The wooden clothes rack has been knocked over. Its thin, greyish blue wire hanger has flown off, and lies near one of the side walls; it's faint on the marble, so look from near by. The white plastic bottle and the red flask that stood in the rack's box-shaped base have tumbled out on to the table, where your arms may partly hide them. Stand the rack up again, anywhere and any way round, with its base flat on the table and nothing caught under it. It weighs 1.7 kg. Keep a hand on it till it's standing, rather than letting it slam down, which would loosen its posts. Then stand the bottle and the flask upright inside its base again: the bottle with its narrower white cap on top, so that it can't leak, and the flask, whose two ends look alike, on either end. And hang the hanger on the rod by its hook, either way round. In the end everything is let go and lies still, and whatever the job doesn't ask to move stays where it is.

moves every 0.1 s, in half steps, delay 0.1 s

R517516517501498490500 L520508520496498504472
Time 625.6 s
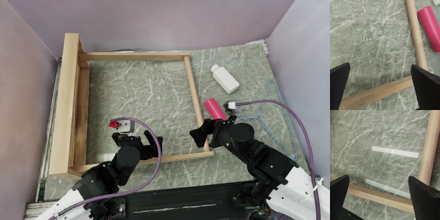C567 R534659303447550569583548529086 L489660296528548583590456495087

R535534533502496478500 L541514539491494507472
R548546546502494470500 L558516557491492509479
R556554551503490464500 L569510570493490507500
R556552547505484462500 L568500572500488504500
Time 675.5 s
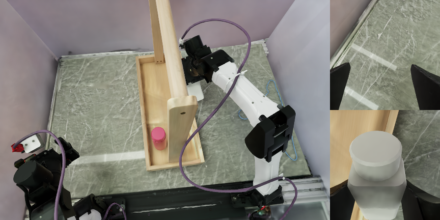C567 R525667362478583551592501539059 L405660284450544575583499556086

R423392564562508531490
R431394561558508529490
R423396564560508531490
R416404570564510531490
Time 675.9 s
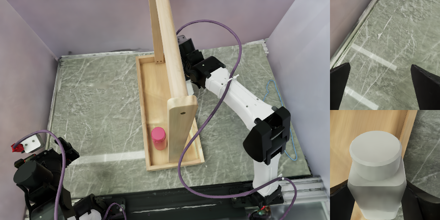C567 R515664366473573563592500540059 L405660284450544575583499556086

R426414566558510531490
R422432570558510531490
R418448578558510531490
R425464578554512528490
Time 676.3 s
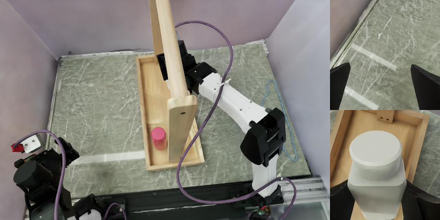C567 R505659372467557575592499540059 L405660284450544575583499556086

R424476578558510529490
R422472576562510529490
R436450567558508529490
R436434567564508531490
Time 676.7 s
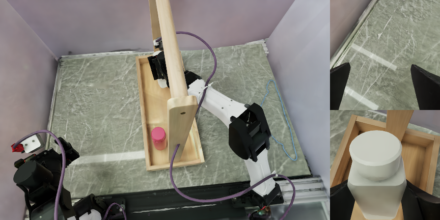C567 R494667379466544583592498539059 L405660284450544575583499556086

R443420562564508533490
R451408556561508535490
R462418545554506532490
R473416536548506532490
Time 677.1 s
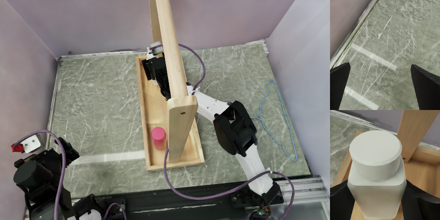C567 R487673385464529589592496538059 L405660284450544575583499556086

R479410532546506532490
R482414527542506529490
R484424521536506527490
R487432517532506525490
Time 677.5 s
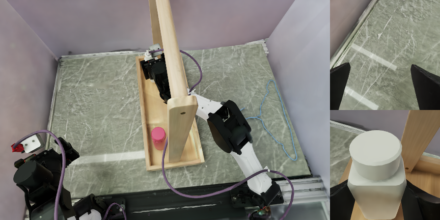C567 R485673388464519591593496538059 L405660284450544575583499556086

R487436515530504522490
R487438515530504522490
R489436513530504522490
R491432511528504522490
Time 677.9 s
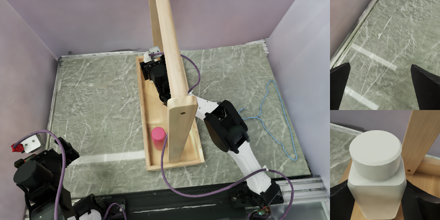C567 R484676389464516592593496538059 L405660284450544575583499556086

R491424509526504522490
R493420509524504522490
R493420509524504520490
R493422507522504520490
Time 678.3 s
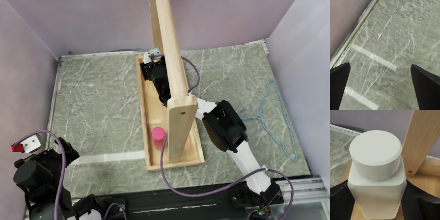C567 R483676389463514592593496537059 L405660284450544575583499556086

R493426507522504520490
R493432507521502518490
R496440506517502515490
R498450506513500513490
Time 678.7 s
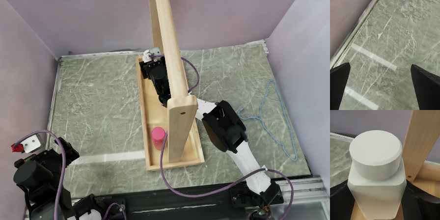C567 R483673390465508593593498536059 L405660284450544575583499556086

R498460506509500509490
R498470504507500507490
R500478502
R500486502
